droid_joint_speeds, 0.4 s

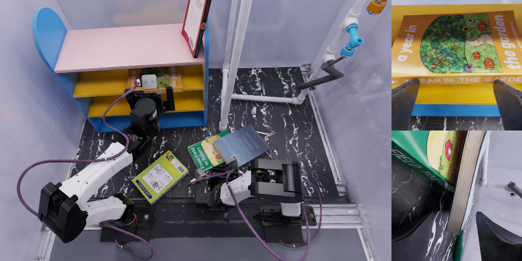R joints 83 108 41 -23 73 7, 187 -107 38, 95 -11 -29, 28 -15 95, 55. L joints -35 66 51 9 -38 -2, 363 183 301, 99 7 -8, 7 -100 -2, 97. Camera -181 18 963, 51 2 -86, 0 -100 -3

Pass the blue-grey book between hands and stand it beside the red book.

[-0.07, -0.04, -0.10, 0.33, -0.01, -0.28, 0.44, 0.05, 0.06, 0.03, 0.03, 0.05, 0.01, 0.01]
